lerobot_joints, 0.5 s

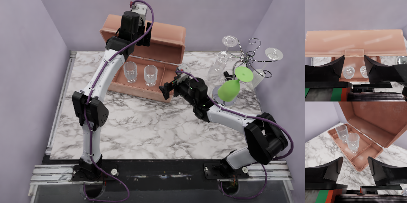R joints 33 85 45 32 -2 -1, 377 -42 196, 80 58 -16, 59 -81 0, 86. L joints -24 119 129 -32 -8 -4, 548 90 330, 90 -23 -38, -25 -97 0, 69. Camera -164 56 955, 50 -2 -87, -2 -100 2
{"right_j1.pos": 33.3, "right_j2.pos": 85.5, "right_j3.pos": 44.6, "right_j4.pos": 31.9, "right_j5.pos": -2.4, "right_j6.pos": -0.8, "right_grip.pos": 94, "left_j1.pos": -23.7, "left_j2.pos": 118.5, "left_j3.pos": 128.5, "left_j4.pos": -32.3, "left_j5.pos": -8.1, "left_j6.pos": -3.8, "left_grip.pos": 76}

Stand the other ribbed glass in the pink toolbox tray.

{"right_j1.pos": 27.0, "right_j2.pos": 61.0, "right_j3.pos": 33.5, "right_j4.pos": 14.8, "right_j5.pos": -10.2, "right_j6.pos": -2.5, "right_grip.pos": 94, "left_j1.pos": -23.7, "left_j2.pos": 118.5, "left_j3.pos": 128.5, "left_j4.pos": -32.3, "left_j5.pos": -8.1, "left_j6.pos": -3.8, "left_grip.pos": 31}
